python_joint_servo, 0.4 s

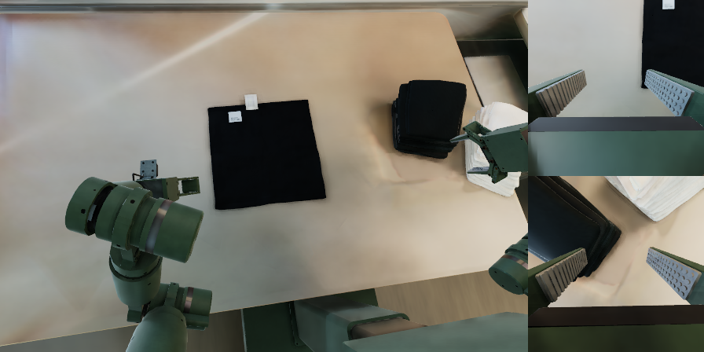R joints 130 -104 62 102 -10 -132 -89, 425 -338 119, 28 -13 -95, -89 -40 -21, 85. L joints -110 -88 108 -139 -7 139 -24, 401 425 151, 32 -3 -95, 0 -100 3, 85. Camera 214 308 774, 29 -15 -95, -13 -99 12
right.servo_j([2.262, -1.816, 1.081, 1.777, -0.172, -2.302, -1.556])
right.gripper.move(0.085)
left.servo_j([-1.924, -1.527, 1.888, -2.434, -0.121, 2.431, -0.417])
left.gripper.move(0.085)

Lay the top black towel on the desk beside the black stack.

right.servo_j([2.309, -1.925, 1.006, 1.582, -0.324, -2.219, -1.189])
